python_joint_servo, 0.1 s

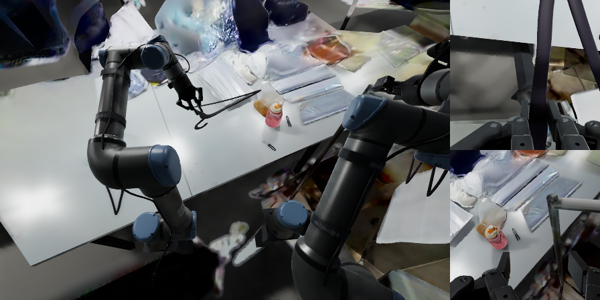R joints -118 -55 -85 -85 100 4, 233 -536 669, 69 -19 -70, -42 -89 -18, 60. L joints -91 -101 -66 -129 66 -27, 442 61 422, -41 -40 -81, 54 -83 14, 21. Camera -181 -19 1086, 52 -3 -85, -8 -100 -1
right.servo_j([-2.066, -0.965, -1.477, -1.480, 1.741, 0.077])
right.gripper.move(0.060)
left.servo_j([-1.581, -1.768, -1.158, -2.251, 1.154, -0.465])
left.gripper.move(0.021)

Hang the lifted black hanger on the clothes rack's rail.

left.servo_j([-1.590, -1.774, -1.142, -2.255, 1.142, -0.495])
left.gripper.move(0.000)
